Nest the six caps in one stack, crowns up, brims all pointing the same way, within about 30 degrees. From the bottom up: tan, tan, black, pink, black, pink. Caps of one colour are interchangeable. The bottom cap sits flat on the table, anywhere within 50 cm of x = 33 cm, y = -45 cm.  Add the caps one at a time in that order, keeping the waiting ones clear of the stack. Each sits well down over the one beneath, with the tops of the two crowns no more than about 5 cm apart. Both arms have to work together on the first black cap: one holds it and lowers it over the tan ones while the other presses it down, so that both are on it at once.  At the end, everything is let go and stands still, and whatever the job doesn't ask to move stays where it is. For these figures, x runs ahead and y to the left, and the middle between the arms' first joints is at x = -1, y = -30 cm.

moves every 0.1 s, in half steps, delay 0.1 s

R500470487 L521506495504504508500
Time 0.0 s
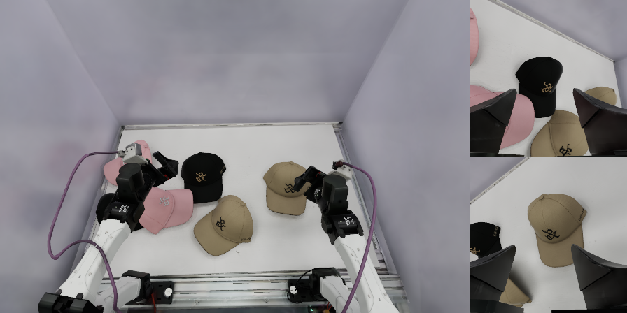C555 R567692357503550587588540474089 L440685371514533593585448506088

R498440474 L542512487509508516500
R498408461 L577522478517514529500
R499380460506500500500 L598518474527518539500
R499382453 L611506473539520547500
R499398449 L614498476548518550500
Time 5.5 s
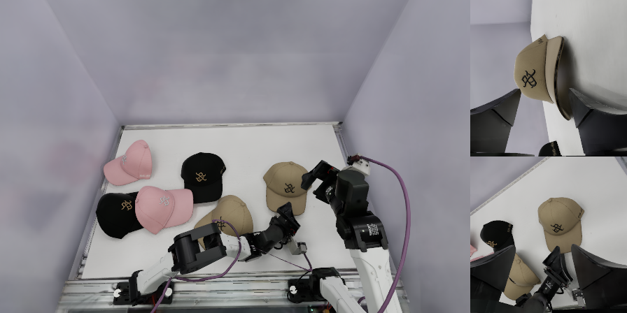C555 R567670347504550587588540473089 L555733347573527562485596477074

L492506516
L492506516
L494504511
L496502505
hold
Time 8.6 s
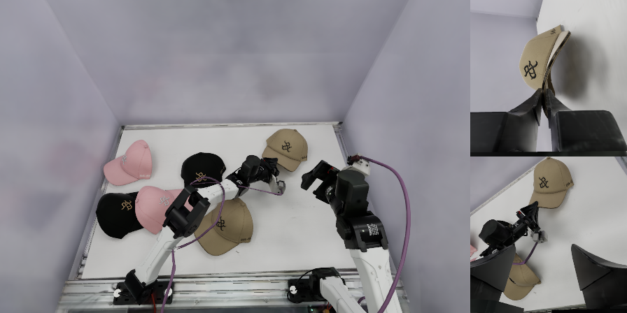C555 R567669347504550587588540473089 L548723403587527542486594468005

L478444571521534469496
L488462542522530472496
L502462511520524477496
L510446501522516480496
L515432494521512482496
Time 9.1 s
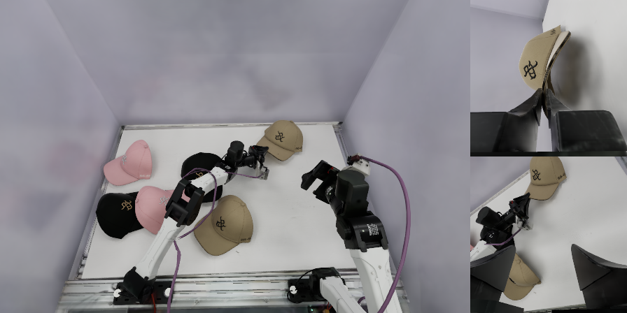C555 R567669347504550587588540473089 L541727418594519530491595470005

L514430496520508484496
L510430501520506484496
L509430503520504484496
L509432505520502486496
L506440506519500488496
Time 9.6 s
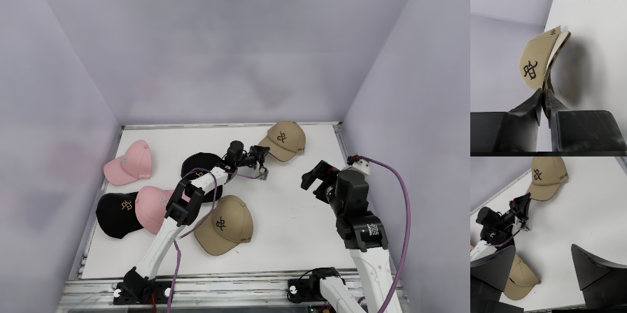C555 R567669347504550587588540473089 L542725416595516526492596471005

L504456506514500490496
L501470503511500493496
L501482503506500496496
L499492502
hold
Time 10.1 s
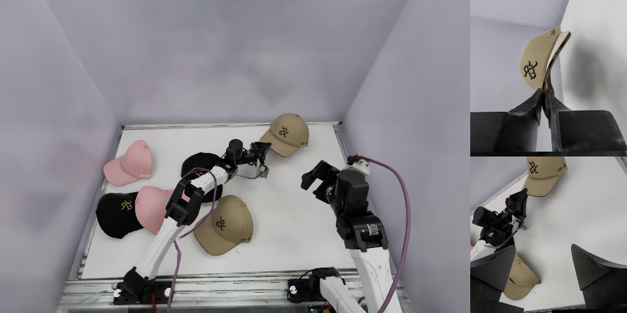C555 R567669347504550587588540473089 L543718417596509527497598479005

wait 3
L500520500497496509496
L500536500497492516496
L500556500495488526496
L502570501495486532496
L503568499495488526496
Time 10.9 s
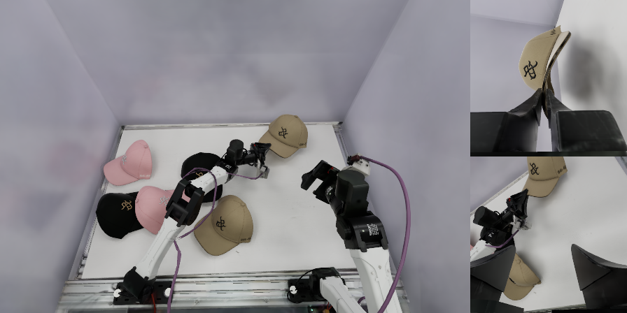C555 R567669347504550587588540473089 L543721417595513529493597477005

L501562498497492520496
L498544499500494513496
L495538502501494509496
L495538502499496508496
L496536501499496508496
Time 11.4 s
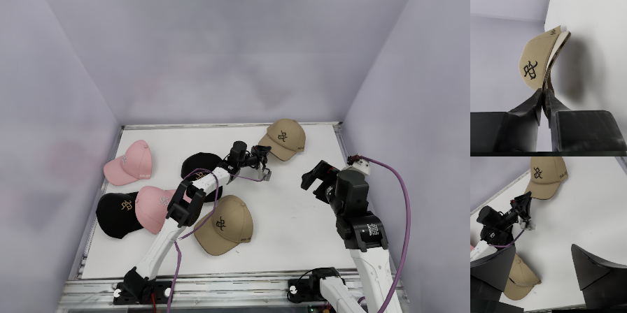C555 R567669347504550587588540473089 L544725417593520531488596476005

L498536499499496508496
L496536501499496508496
L498536499497498508496
L499532497496498507496
L499524496496500505496
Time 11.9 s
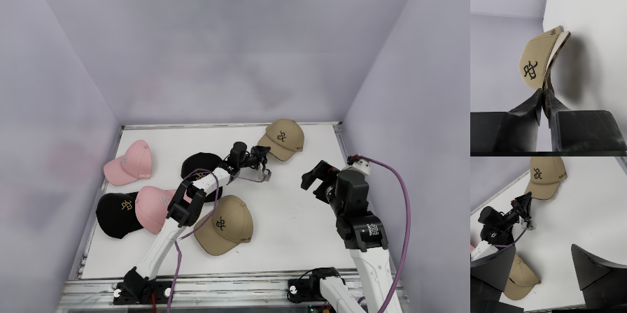C555 R567669347504550587588540473089 L543727418592521533486597478005

L499522496494500504496
L499520496494500504496
L499520496494500504540
L499520496495500502540
L499518496495500502540
